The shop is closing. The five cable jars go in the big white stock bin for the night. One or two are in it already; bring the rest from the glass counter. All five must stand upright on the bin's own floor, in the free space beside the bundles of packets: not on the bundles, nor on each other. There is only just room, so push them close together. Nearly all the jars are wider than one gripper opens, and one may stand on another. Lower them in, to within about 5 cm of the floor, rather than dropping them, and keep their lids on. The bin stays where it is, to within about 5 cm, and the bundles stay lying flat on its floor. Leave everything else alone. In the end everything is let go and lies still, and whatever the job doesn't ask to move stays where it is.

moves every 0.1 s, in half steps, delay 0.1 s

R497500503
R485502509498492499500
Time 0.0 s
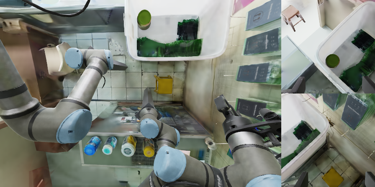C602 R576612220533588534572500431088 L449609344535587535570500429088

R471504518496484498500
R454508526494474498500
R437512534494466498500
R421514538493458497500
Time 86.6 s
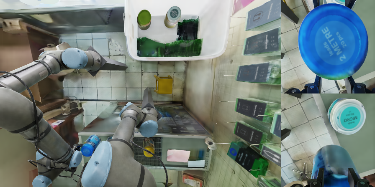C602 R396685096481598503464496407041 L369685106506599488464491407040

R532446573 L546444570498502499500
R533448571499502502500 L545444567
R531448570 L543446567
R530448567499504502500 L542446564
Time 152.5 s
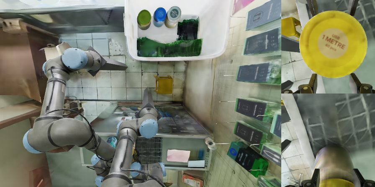C602 R470720071478597506477501403054 L444721078527596501477508403054

R495498502 L505496498
R495498502 L505496498
R495498502 L507496499
L504498500
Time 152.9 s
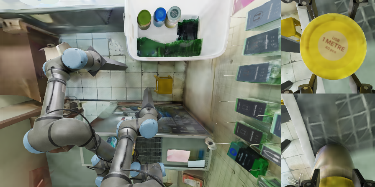C602 R469720072478597506477501403054 L445720078527596501477507403054

R497498501500500500493 L503496499500500500493
R500496500500500500493 L500496500500500500493
R500494500500500500487 L500494500500500500486
R499494502499500502491 L503492499500500500492
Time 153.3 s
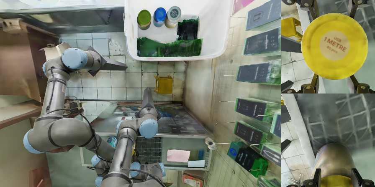C602 R469720072478597506477501403049 L445720078526596501477508403048

R498496499499500502493 L504492500500500500493
R496498500 L507494499
L507494499
L507494499
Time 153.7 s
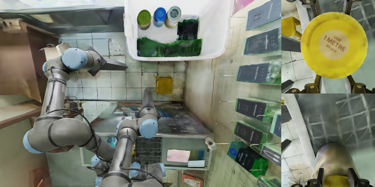C602 R469719072478597506477501403041 L444720078526597502477508403040

L509494500
L509494500
L509494500
L509494500
R496492500 L510484498
R495484502 L512476498
R495466502 L512458498
R496454500 L512444498
R496448500 L511438496
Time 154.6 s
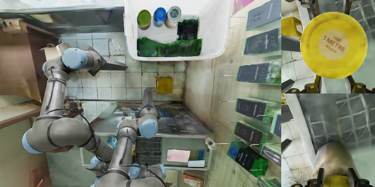C602 R469716072478597506477501403041 L444717078526597502477508403040

R496450500 L511440496
R496464500 L510452498
R496476500 L510462498
R496490500 L510478498
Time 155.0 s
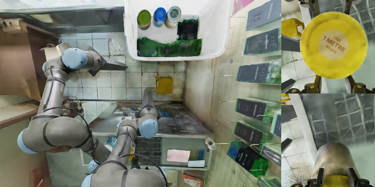C602 R469708072478597506477501403041 L444709078526597502477508403040

R496494500 L510484498
R495500502 L510488498
R495500502 L510488498
R495500502 L512490498
R495500502 L512490498
R495500502 L510490498
R497500503 L510488498
R495492507 L510482502
R494486508 L509476504
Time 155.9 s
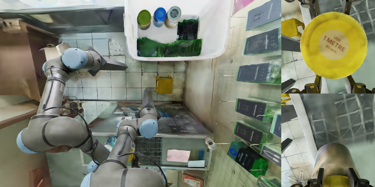C602 R469707072478597506478501403041 L444708078526597502477508403040

R486474527500502500500 L501464522498502499500
R480470541 L494458539
R470456565500506500500 L484446563498504499500
R466450574 L481438575
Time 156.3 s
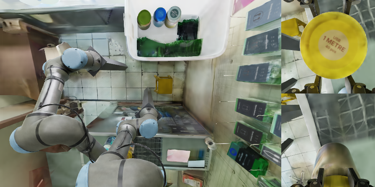C602 R467702077479598505477500403041 L442703083525597502476508403040

R460440587501506503500 L475428587497504497500
R460438594501506503500 L473426593497504497500
R460436592499506502500 L473426593499506497500
R460438587499506502500 L473430588498506499500
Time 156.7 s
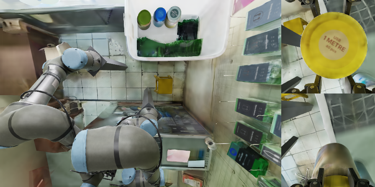C602 R461691092479597507473501404041 L437692099526597501473508404040

R462444582 L476434581
R464446578502506501500 L476438577498504499500
R466450573 L478442571
R467452571500506500500 L481444570499504497500
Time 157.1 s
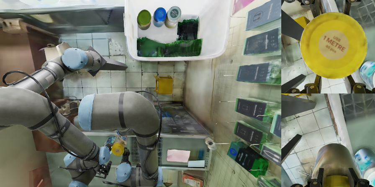C602 R455681106479598507470500405041 L431682114525597500470508405040

R470454570 L482446566497504497500
R470454565501504503500 L481446564497506497500
R470456563 L482448562
R471458562501504503500 L483450560
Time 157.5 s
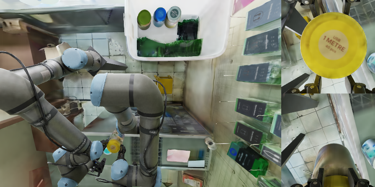C602 R450672118479598507468501405041 L426673127526597499467508406040

R471458562 L483452560498502499500
R472458560499506502500 L484452558498504499500
R472460560 L484452558
R473460558 L482454556499504497500
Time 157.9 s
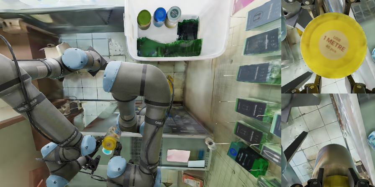C602 R446665129480598508466500406041 L422665138525597498465508406040

R473460558501504503500 L482454556
R473460558 L483456554499504497500
R473460558 L485456555
R473460558502504501500 L485456555498504499500
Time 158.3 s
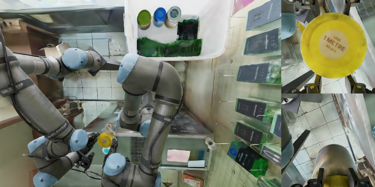C602 R442658139479598508464500407041 L418658148526597498464508407040

R475460557 L487454555
R477460558 L487456555498504499500
R482462557501502503500 L492458553
R484462558499504502500 L494458554499504497500
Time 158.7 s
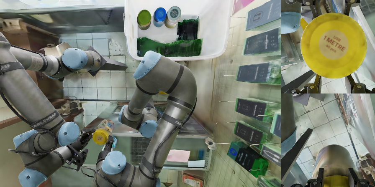C602 R438651149480598509462501407041 L414651159525597498462508408040

R489464556 L499460554
R491464555499504502500 L501460553
R495472546 L506468542498502499500
R497478538 L505476533
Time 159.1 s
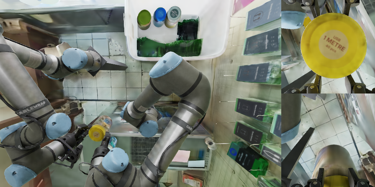C602 R437645159480598509460500408041 L413645169526597497460508409040

R497484532502502501500 L506482527
R499488532 L508486527
R501494533 L510490528497502497500
R500496535 L511492529
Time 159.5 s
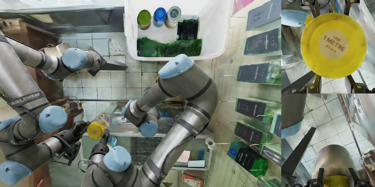C602 R437642164480598509459500409041 L413642175525597497459508409040

R502498536 L511494529
R505498535 L513494530
R505498535 L514494528
R505498533 L514494528
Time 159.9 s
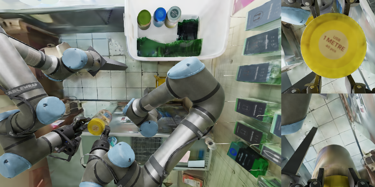C602 R438642170480598509459500409041 L415642181526597497458508409040

R507500534 L514494528
R507500534 L517494527
R510500533 L517494527
R510498533501502503500 L519496526
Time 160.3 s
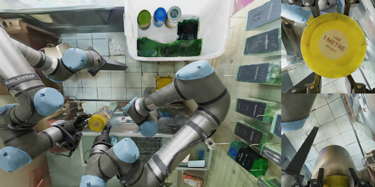C602 R440642175480598509459500409041 L417642186526597497459508409040

R511498531 L519496526
R513498532 L521496527
R513498532 L522494525
R514498532 L522494525
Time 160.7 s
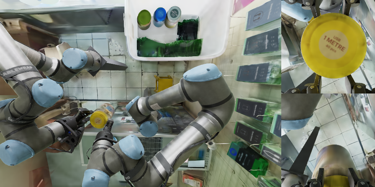C602 R443642181480598509459500409041 L419642191526597496458508409040

R513498530 L522494525
R513498530 L522494525
R514498528 L523496523
R516500529 L525496524
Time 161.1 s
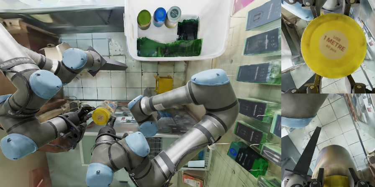C602 R446642186480598509459500409041 L423642196526597496458508409040

R516498529 L523494523
R516498529 L525494524
R516498529 L523494523
R516498529 L523496523
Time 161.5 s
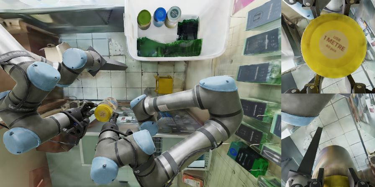C602 R450642190480598509459500409041 L426642201526597496459508409040

R514498528 L523496523498502499500
R514498528 L523496523
R516498529 L523496523
R516496529 L523494523
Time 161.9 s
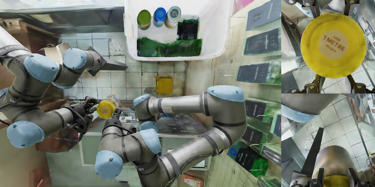C602 R453642195480598509459500409041 L430642206525597496458507410041

R514498528 L523496523
R514498528 L523496523
R514498528502502501500 L523496523
R514498528 L523496523
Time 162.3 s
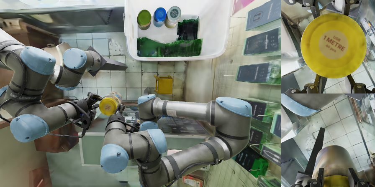C602 R457642200480598509459500409041 L433642211525597496458507410041

R514498528 L523496523
R513498530 L521496522
R514498528 L521496522
R514498528 L521496522
